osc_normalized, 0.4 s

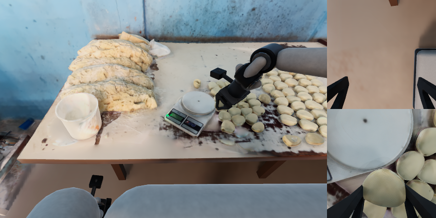R 510 -174 77, 26 17 -95, 59 -81 2, 49. L 238 339 -227, 32 22 -92, -2 -97 -24, 89. Base. Camera 62 60 515, 70 -1 -72, -1 -100 0

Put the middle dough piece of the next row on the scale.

[0.288, 0.377, -0.034, 0.020, -0.002, -0.022, -0.07, 0.000, 0.000, 0.000, 0.000, 0.000, 0.000, -0.99, 0.000, 0.000, 0.002]
